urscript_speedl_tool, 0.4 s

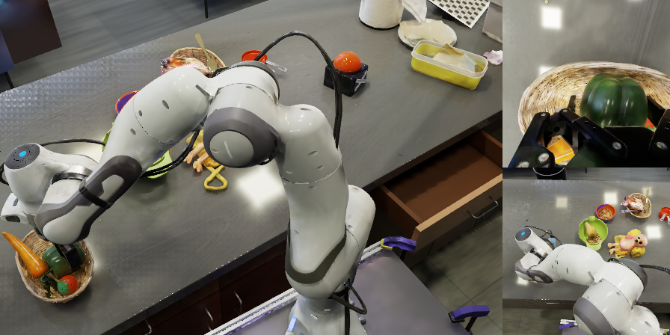R -431 1071 713, 0 100 0, 65 0 -76, 88. Camera 1118, 0 73 68, 100 0 0

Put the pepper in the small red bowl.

speedl(in_tool([-0.002, -0.002, -0.001, 0.01, 0.00, 0.01]), a=5)
rq_move(116)
